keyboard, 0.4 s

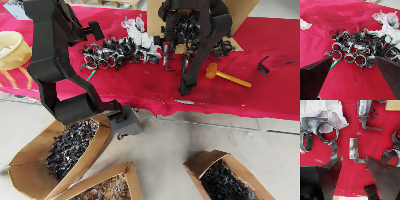R 116 423 564, 1 100 -1, 100 -1 5, 49. L -320 277 452, -28 66 70, 93 0 37, 86. Camera 546, 0 92 40, 100 0 0

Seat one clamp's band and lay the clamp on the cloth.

R> d1 f6
